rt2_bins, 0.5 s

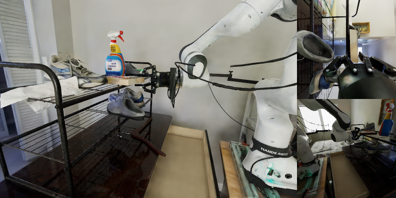R 588 40 332, 91 40 -5, 6 -1 100, 48. Camera 287 674 436, 33 -90 -27, -93 -36 5

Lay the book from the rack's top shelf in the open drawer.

0 128 128 128 128 128 128 117
